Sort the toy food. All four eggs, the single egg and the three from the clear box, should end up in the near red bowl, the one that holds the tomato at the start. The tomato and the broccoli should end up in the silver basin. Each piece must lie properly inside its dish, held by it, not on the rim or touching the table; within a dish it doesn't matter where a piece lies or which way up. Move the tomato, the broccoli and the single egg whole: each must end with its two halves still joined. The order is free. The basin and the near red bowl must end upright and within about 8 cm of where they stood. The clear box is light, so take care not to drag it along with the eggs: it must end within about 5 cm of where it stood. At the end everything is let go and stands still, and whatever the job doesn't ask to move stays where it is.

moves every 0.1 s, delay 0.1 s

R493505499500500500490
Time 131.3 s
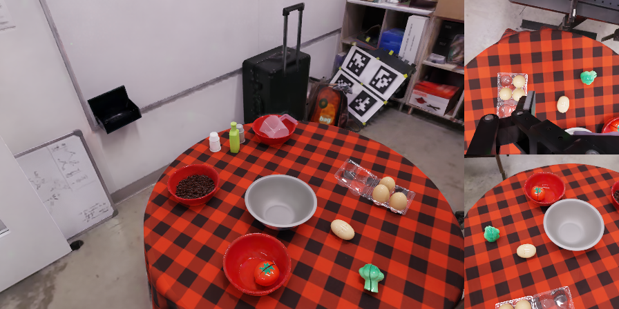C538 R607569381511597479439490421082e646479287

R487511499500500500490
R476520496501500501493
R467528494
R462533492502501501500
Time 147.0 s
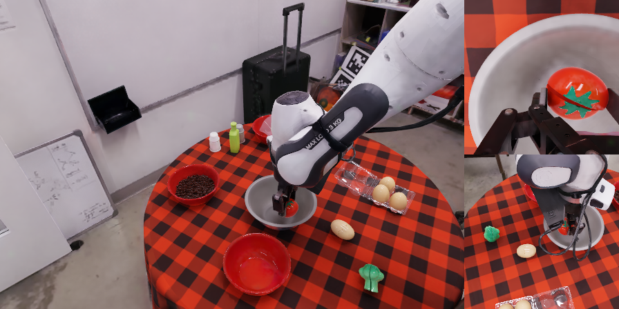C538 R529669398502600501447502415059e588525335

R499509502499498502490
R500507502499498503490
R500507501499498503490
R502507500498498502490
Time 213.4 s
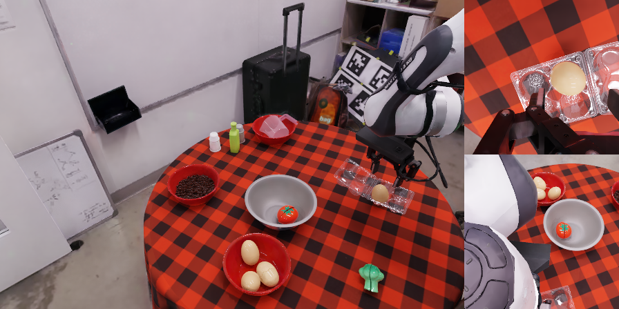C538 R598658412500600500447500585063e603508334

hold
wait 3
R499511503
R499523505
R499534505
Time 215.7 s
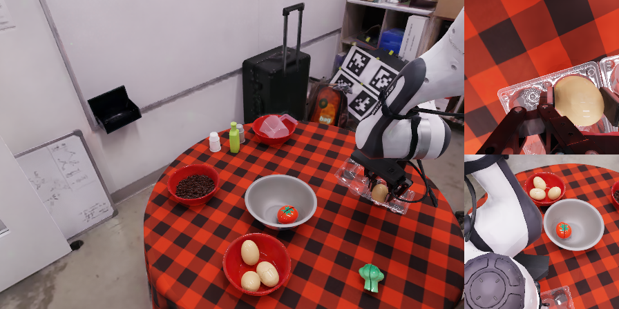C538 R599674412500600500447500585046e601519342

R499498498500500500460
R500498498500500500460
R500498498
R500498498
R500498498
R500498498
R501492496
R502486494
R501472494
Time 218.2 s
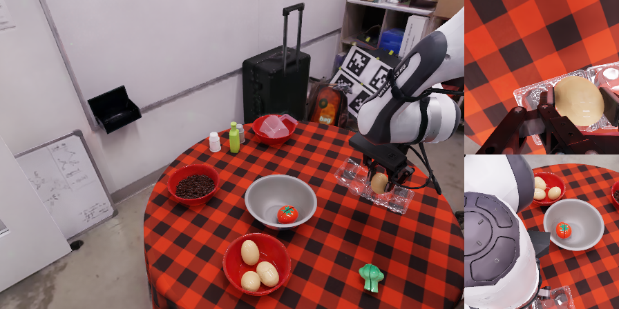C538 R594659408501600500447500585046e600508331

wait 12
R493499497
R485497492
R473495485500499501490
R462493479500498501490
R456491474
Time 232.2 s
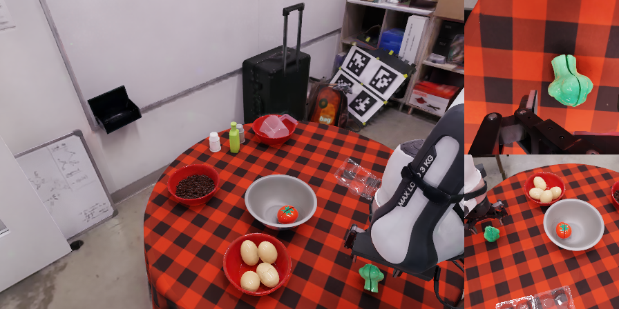C538 R572670350500600500412500548078e594503319

R501524501
R499515501
R498507501
R497502501
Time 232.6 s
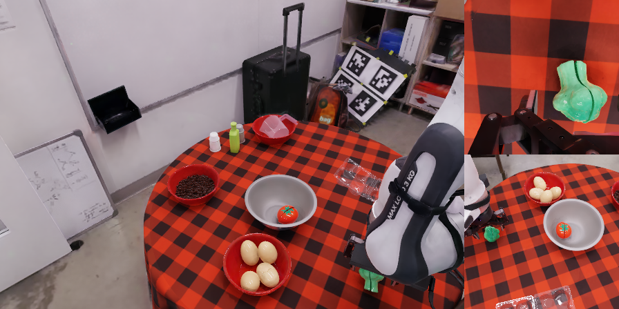C538 R573676350501600500413501549078e592509324

R498500501
R498499501
hold
hold
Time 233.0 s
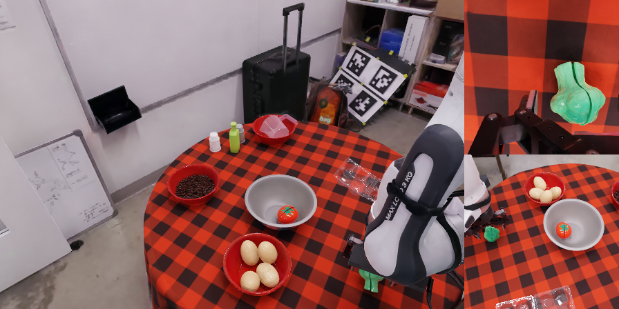C538 R572676350500600500413500549078e591509324

R500500500500501500460
R500500500500501500460
R500500500500501500460
R500500500500500500460
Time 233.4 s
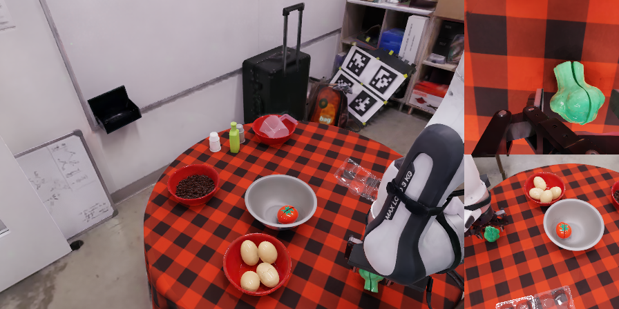C538 R572676350500600500413500549058e591509324

R500500500499500500460
R500500500499500500460
R500500500499500500460
R500500500499500500460
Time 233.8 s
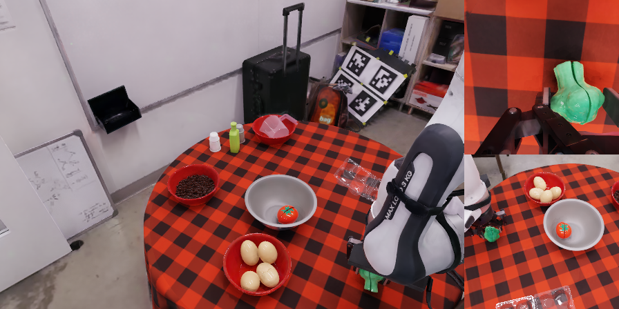C538 R572676351500600500413500549053e592509324

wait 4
R501494498
R503488497
R501474498
R500461500
R495452505500497499490
R489448507501494499490
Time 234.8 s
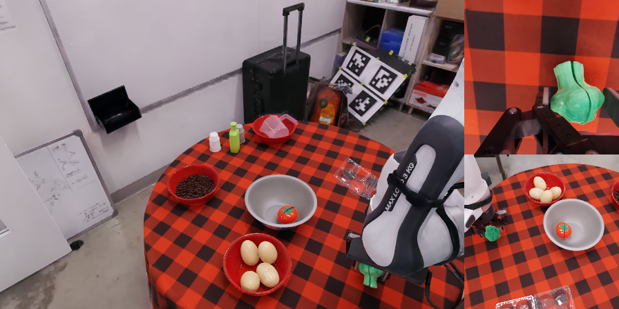C538 R571672353500600500413500549053e593506322

R491459501501495499490
R496473495
R502486491
R506493490
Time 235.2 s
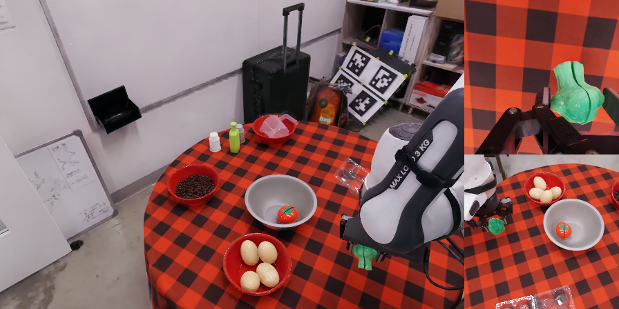C538 R567662356499600501410499544053e595499313

R507496491
R505496492
R503495492
R501495494
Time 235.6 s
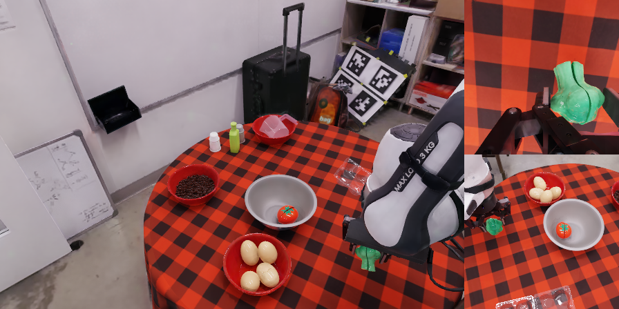C538 R569662355501600501411501545053e595498312

R500495497
R500497499
hold
hold
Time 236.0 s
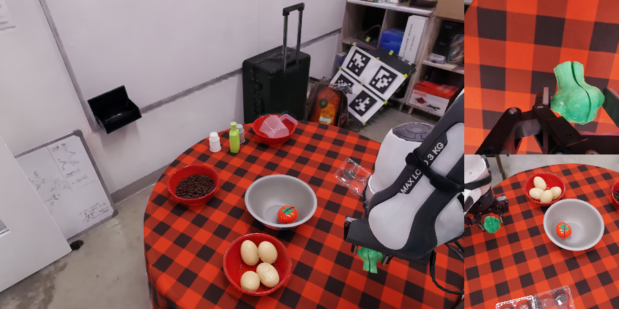C538 R569660353501600501411500545053e596497310

R500502501
R500502501
R500502501
R500502501
R500502501
R500502501
R500502501
R500502501
R500502501
R500502501
R500502501
R500502501
R499501502
R498501502
R498500501
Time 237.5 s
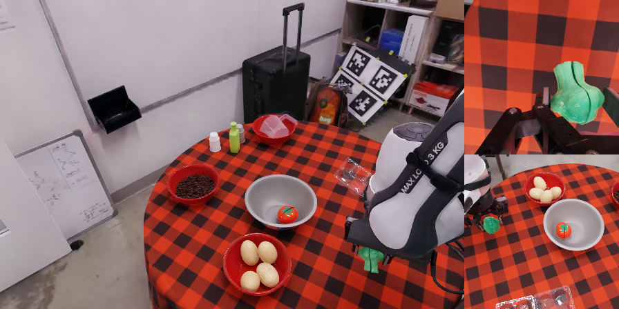C538 R569661354501600501411501546053e596497311

R498500501
R498500501
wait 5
R496495504500496500490
R492490508500493499490
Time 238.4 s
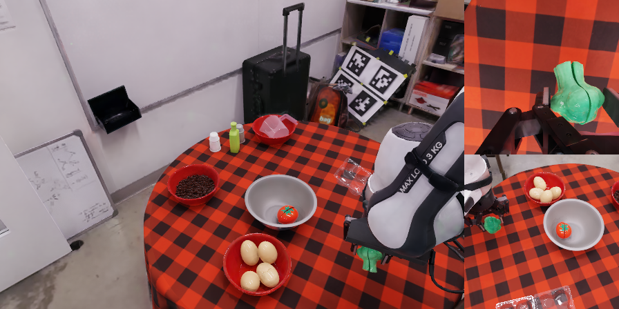C538 R569661354501600501411501545053e596497311

R483486518500487498490
R477482525501483497490
R471481529501479497490
R468481530501477496490
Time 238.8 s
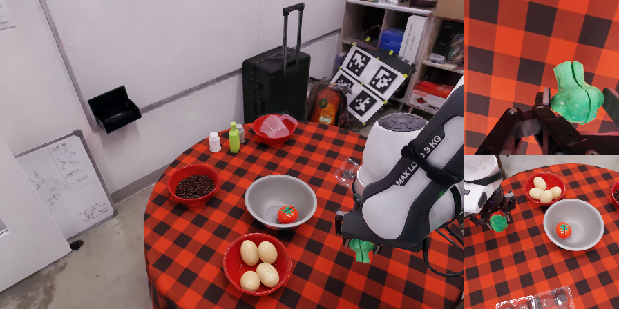C538 R563657360502600501405502530053e596497310

R468483530501475496490
R469486531502474495490
R470489531502473495490
R471491530502473494490
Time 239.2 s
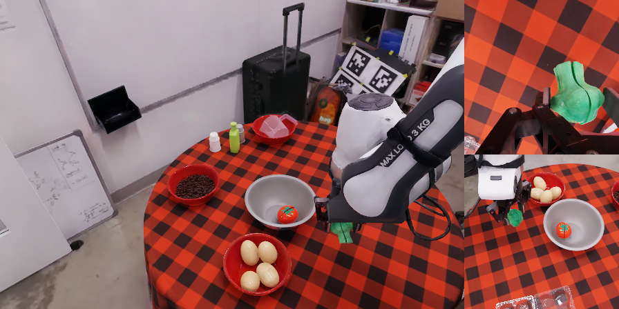C538 R553652369504600504400504505053e595498310

R471492529502473494490
R471492529502473494490
R471492529502473495490
R472492529502473495490
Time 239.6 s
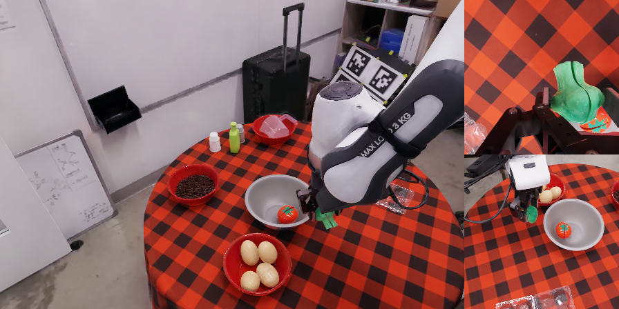C538 R545649377507599507403509477053e592501311

R472491530502473495490
R472491530502473495490
R470491529502473495490
R468491528501473495490
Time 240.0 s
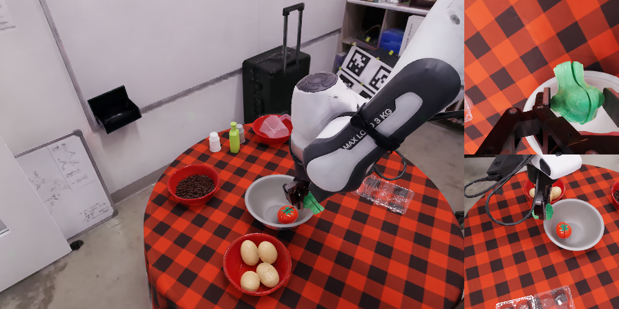C538 R539647385509599512412513455053e590504313

R466493529501473495490
R465495530501473495490
R464501532501473496490
R464507533501473496490
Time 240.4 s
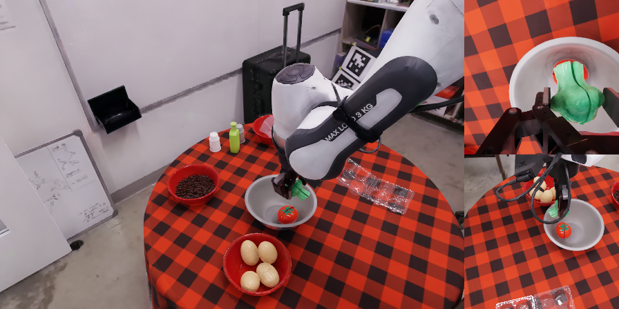C538 R530644395509598516430518431053e587509317

R466517532501473496490
R467525531502473495490
R472535526502474495490
R475541522502476496490
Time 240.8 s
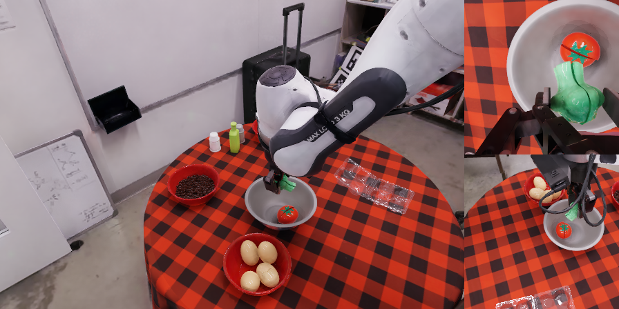C538 R523650403509598520452522415053e584517323

R480545517502479497490
R482543514502483499490
R484532510502488501490
R485526507502492502490
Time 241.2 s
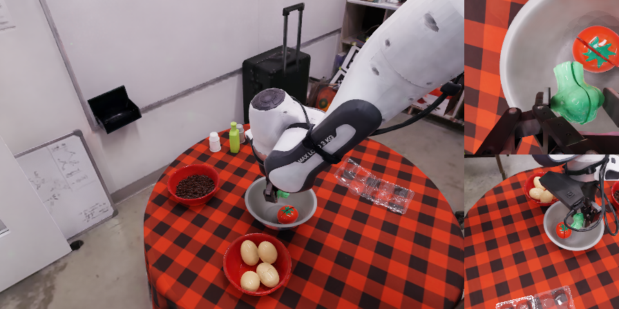C538 R522664407510597521469523408053e580527328

R485520506502495502490
R486517504502497502490
R486514504502498503490
R487512503502498503490
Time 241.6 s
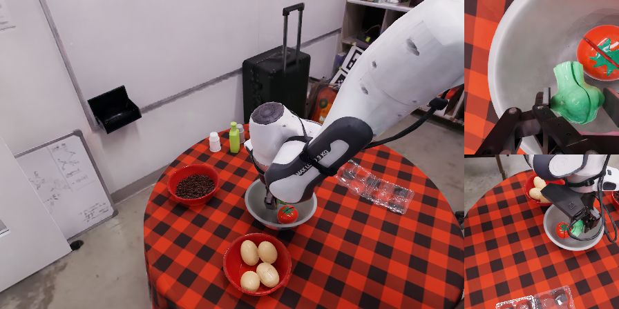C538 R522669407510597521471523407053e579532330

R487508503502498503490
R488507502502498503490
R488506501502498503490
R489506501501499503490
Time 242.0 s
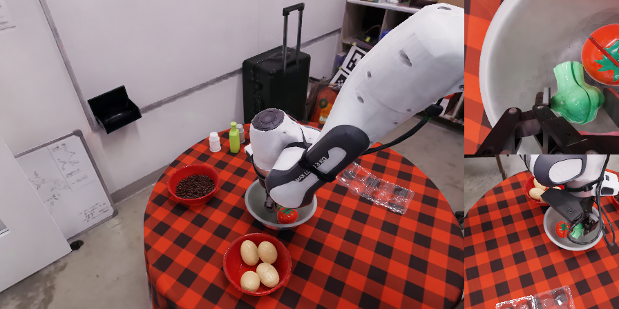C538 R522673408510597522471523407053e578535330

R489505501501499503490
R489504501502499503490
R488502501502499503490
R488500500502498503490
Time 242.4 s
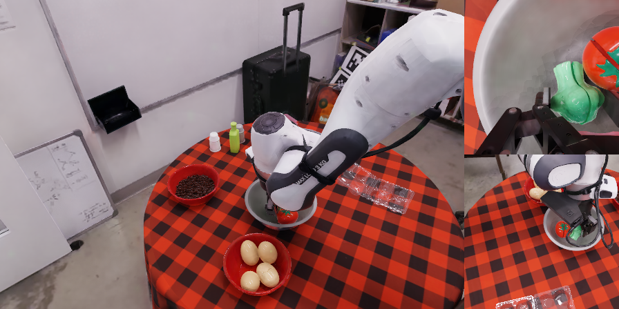C538 R523675408510597521471523407053e578536331

R488499500502499502490
R488499500502499502516
R488499500502499502516
R488499500502499502516
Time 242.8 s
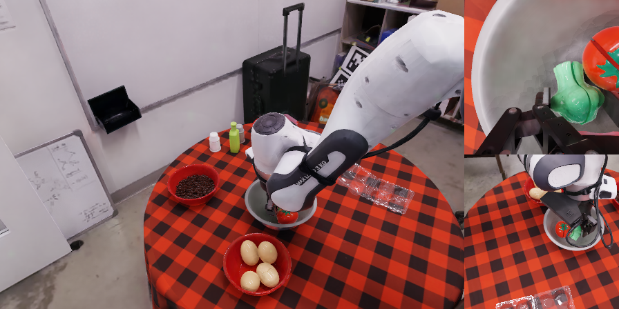C538 R522675408509597521471523407058e578537331

R489499500502499502511
R492499500
R496499500
hold
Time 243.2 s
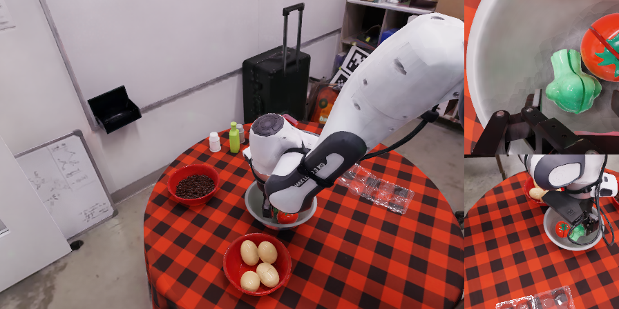C538 R519675408507597523472524407069e578537331

hold
R502499501
R502499501
R502499501
hold
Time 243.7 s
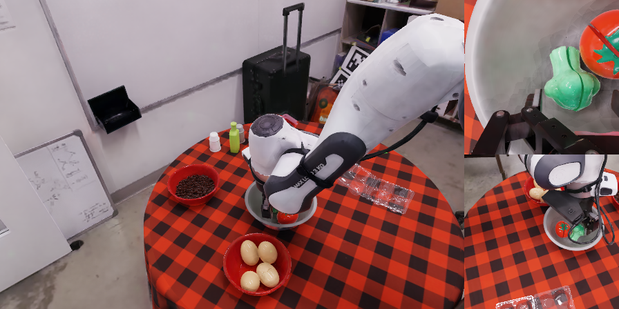C538 R519675408507597523472524407069e577537330

hold
hold
hold
hold
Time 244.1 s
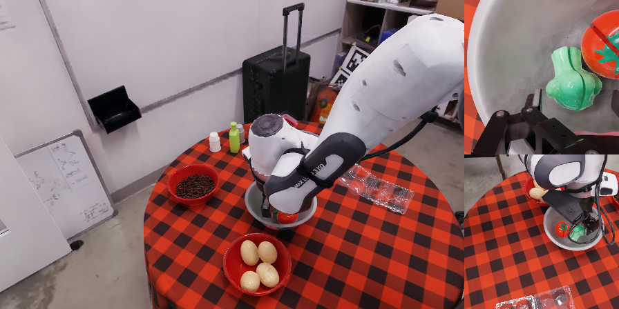C538 R519675408507597523472524407069e577537330

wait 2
R502492496
R503485492
R502472489
R501459486
R503450485499500500513
R507445484498500499513
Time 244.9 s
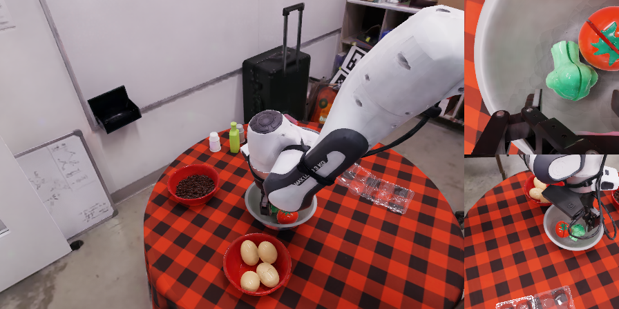C538 R517668407506597525472526407071e578532328

R514445485498500499511
R519446485497501498500
R522448488497500497500
R523450491497500497500
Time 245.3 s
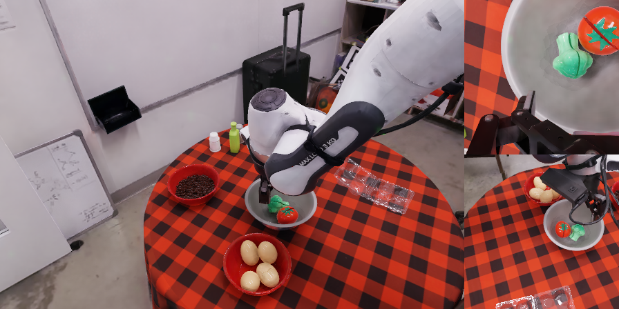C538 R518654406505597526471526408082e581522325

R519463491497499497500
R516476490497499497500
R513488489496498497500
R510495490496498497500
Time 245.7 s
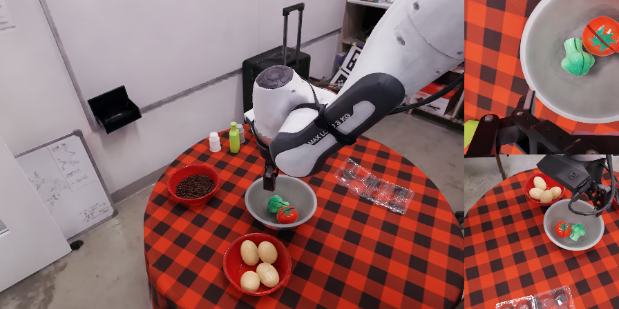C538 R521646407505597526470526408082e585516323

R509496491497498497500
R507496492497498498500
R505495493497498498500
R503495494
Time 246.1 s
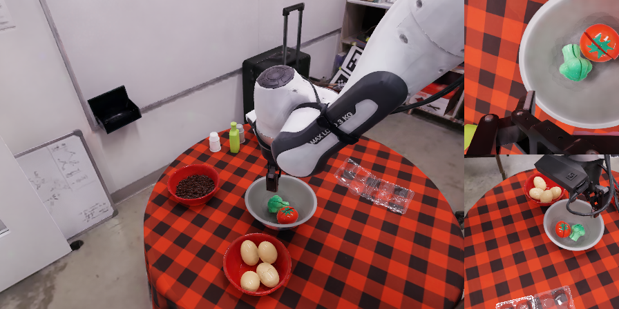C538 R523646405507597524471525408082e585515323

R501496495
R499498497
R499501498
R499502499
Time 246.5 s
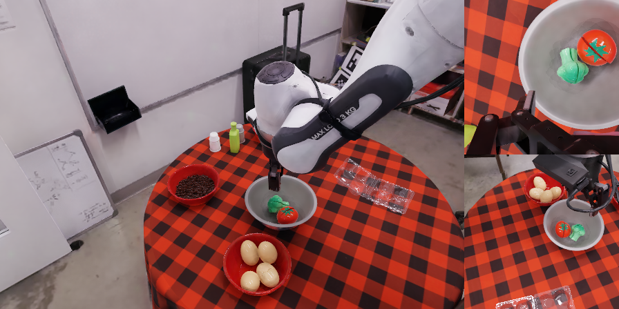C538 R523645404508597523473524407082e586513322

R499502500
R499502501
R499501502
R499501502
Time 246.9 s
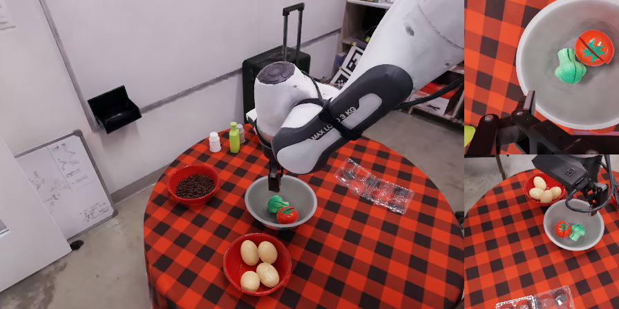C538 R523645404508597522472524407082e586513323

R499501502
R499501502
R498501502
R498501502
R498501502
R498501502
R498501502
R498501502
R498501502
R498501502
R499501502
R499501501
R499502501
hold
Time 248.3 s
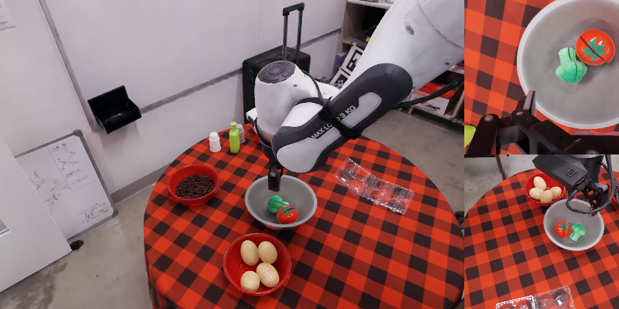C538 R523645404507597522472524407082e586513323

hold
hold
hold
hold
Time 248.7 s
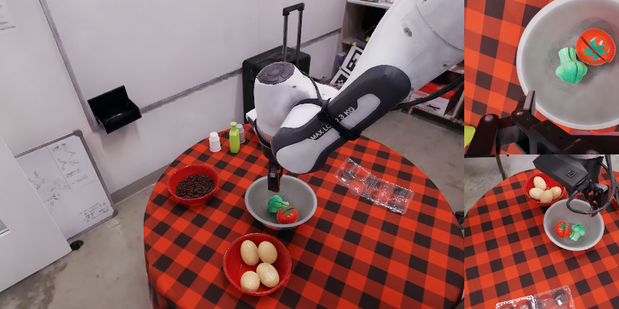C538 R523645404508597522472524407082e586514323

hold
hold
hold
hold
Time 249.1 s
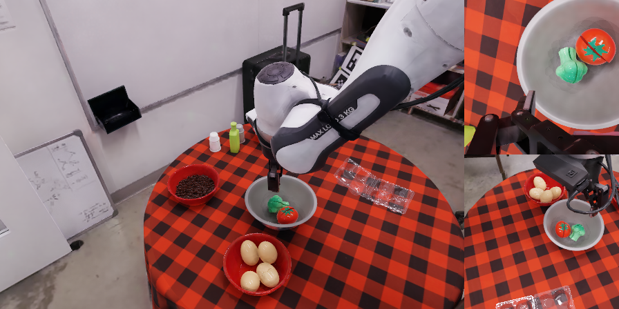C538 R523645404508597522472524407082e586514323

done
